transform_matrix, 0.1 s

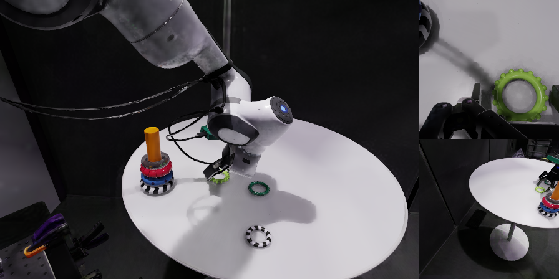R 628 -34 22, 3 59 -81, 100 -8 -3, 82. Camera 178 -483 491, 60 64 -48, 73 -69 -1
matrix: 0.079 0.997 0.026 0.628 0.803 -0.079 0.590 -0.034 0.590 -0.026 -0.807 0.022; gripper: 0.082

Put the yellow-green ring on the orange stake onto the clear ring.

matrix: 0.070 0.997 0.041 0.634 0.815 -0.081 0.574 -0.033 0.576 -0.007 -0.818 0.013
